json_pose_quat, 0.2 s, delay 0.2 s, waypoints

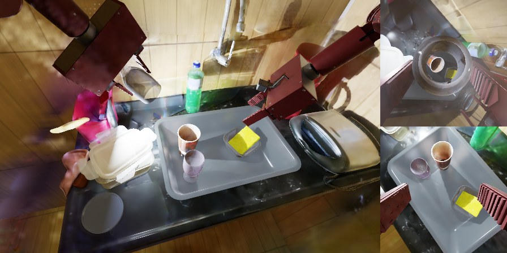R 560 -245 188, 20 44 -87, 87 -49 -5, 82. L 625 62 251, 37 -37 -85, 56 -65 52, 65. Base. Head -8 49. Camera 221 -4 529, 65 -14 -75, -13 -99 7
{"right": {"position": [0.560, -0.245, 0.188], "rotation": [0.147, -0.837, -0.486, -0.205], "gripper": 0.082}, "left": {"position": [0.625, 0.062, 0.251], "rotation": [0.248, 0.900, 0.340, 0.113], "gripper": 0.065}, "base": [0.000, 0.000, 0.000], "head": [-0.148, 0.848]}

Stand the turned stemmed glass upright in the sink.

{"right": {"position": [0.543, -0.170, 0.279], "rotation": [0.243, -0.809, -0.470, -0.257], "gripper": 0.084}, "left": {"position": [0.596, 0.066, 0.280], "rotation": [0.464, 0.828, 0.312, 0.042], "gripper": 0.050}, "head": [-0.147, 0.846]}
